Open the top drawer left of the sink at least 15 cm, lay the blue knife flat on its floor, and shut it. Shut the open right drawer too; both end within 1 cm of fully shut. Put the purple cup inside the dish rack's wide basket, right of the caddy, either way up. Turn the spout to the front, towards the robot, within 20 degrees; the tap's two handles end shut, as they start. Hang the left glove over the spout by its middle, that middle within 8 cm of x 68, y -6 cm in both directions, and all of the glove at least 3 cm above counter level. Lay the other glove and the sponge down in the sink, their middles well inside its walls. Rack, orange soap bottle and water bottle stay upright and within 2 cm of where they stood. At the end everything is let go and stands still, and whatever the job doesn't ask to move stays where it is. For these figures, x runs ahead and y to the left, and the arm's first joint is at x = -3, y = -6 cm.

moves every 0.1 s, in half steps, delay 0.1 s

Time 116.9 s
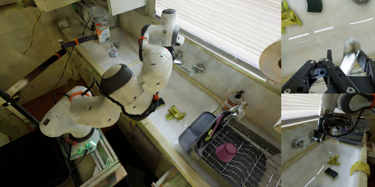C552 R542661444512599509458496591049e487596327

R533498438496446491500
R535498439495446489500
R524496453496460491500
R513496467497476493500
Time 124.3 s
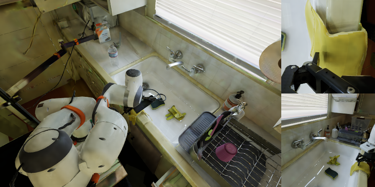C552 R488705376500600502423501436088e446599270

R506520499496506500500
R506516499496506500500
R505510497496506500490
R505508497496506500490
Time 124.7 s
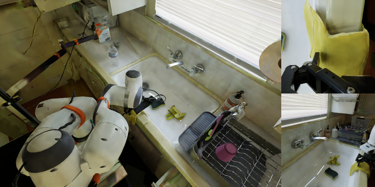C552 R488706376500600502423501436087e447600270

R505502497496506500487
R504498498496506500494
R503492496496506500490
R503488496496504502491
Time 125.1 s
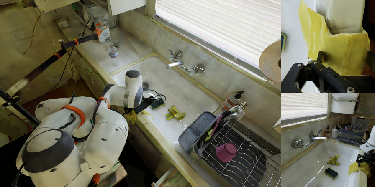C552 R488706376500600502422502437076e447600270

R504482498496504502486
R504478498496502502488
R504476500496502502482
R504474500496502502484
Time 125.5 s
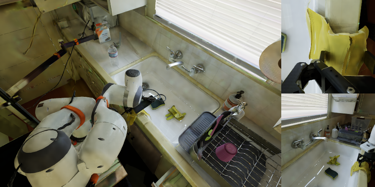C552 R488703376500600502422501438068e446599269

R507476501496502502477e504504498
R511480504498502501488e505510497
R507482501499502503473
R511480504501502502482
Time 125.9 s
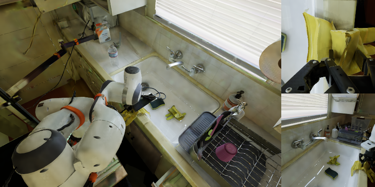C552 R487700376501600500422501437042e444598269

R507484501499502503460
R506488499499502503468
R509492500499502503477
R508494498499502503483
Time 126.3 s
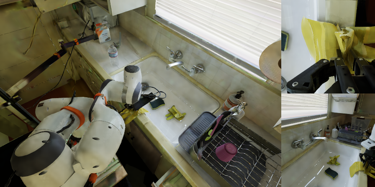C552 R488699376501600501422501438017e444599269

R505496497499502503483
R505496497497502504483
R503496496
R501498497
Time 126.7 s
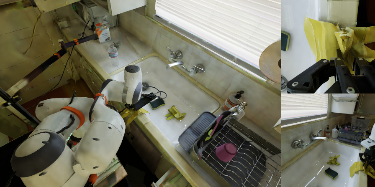C552 R488698376501600501421502438017e444599269

hold
hold
R502464504
R504428505
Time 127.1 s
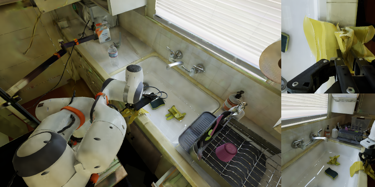C552 R489698376500600500421500439017e445599269

R511398510
R521386512
R529380515
R535378519
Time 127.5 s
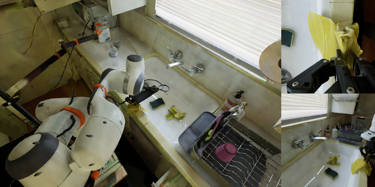C552 R490683378499600500421499438017e444599269

R543372526
R550370532
R550378532
R550390527
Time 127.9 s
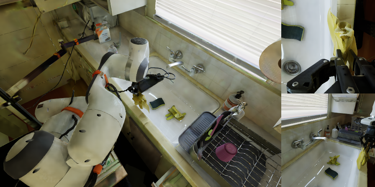C552 R495664382499600502421500438017e447597271

R545412521
R541428516495502498490
R536448510492502497490
R531458505492502497490
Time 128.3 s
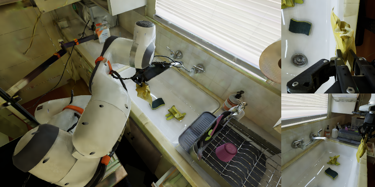C552 R499650386498600504422501438017e451594275

R527470501492502497490
R524476500492502497490
R521484497492502497490
R521488497492502497490
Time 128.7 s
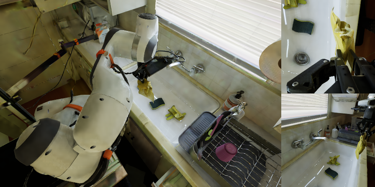C552 R501645388499600503422501437017e453592278

R518492496494504496490
R515496495494504496490
R514498493495504498490
R512500492495504498490
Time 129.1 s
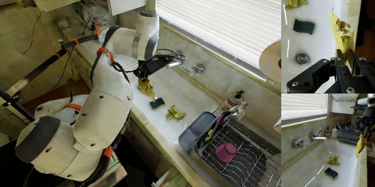C552 R502643388499600503422501437017e453591279

R512502492493504499490
R512502492495502498490
R511504495495502498490
R506504495
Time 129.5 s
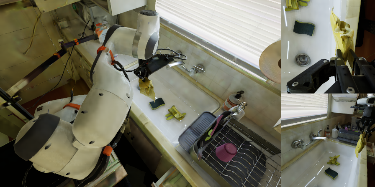C552 R503643388499600501422500438017e453589280

R505504496
R503504496
hold
hold
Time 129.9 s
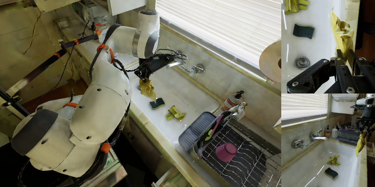C552 R504643387500600499421499438017e452587281

R500502504
R498502505
R498502505
R498500505
R498500505
R498500505
R498500505
R498500505
R497502504
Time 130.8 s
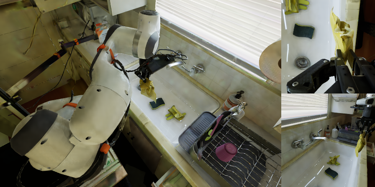C552 R504643387500600500421500438017e452588281

R497502504
R497502504
hold
hold
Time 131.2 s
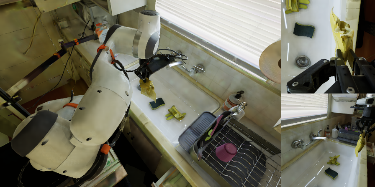C552 R504643387500600500421500438017e452588280

hold
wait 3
R505498502500504500490e503500501
R517492508502510499490e513500509
R537482518503520501490e531502519
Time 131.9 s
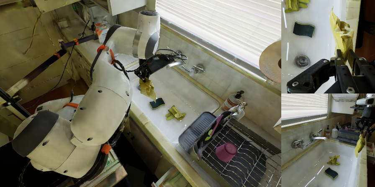C552 R504644388499600500422500438017e452588281

R562472533504532503490e551502533
R587462548504542505490e571504553
R609458557503554505490e586504570
R623456564501562506490e595502588
